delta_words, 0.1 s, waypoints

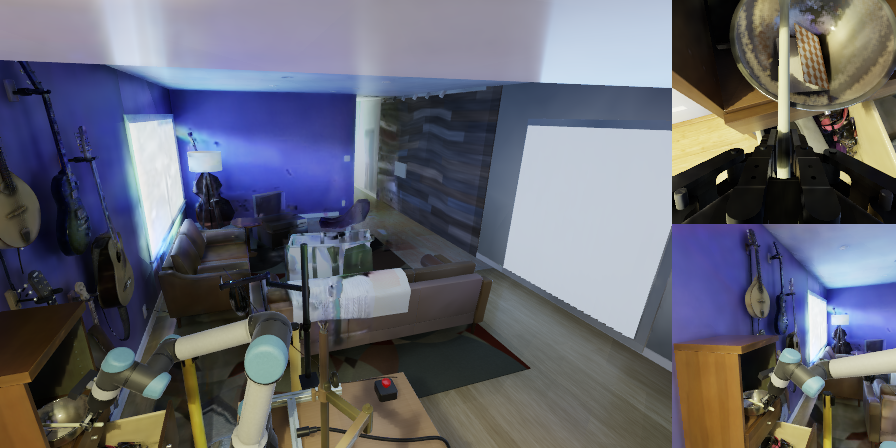R -781 934 802, -50 87 -1, -2 0 100, 11. Camera 1245, 0 31 95, 100 0 0

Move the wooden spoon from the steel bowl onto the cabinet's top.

R right 11 up 33 ccw 1 close 10
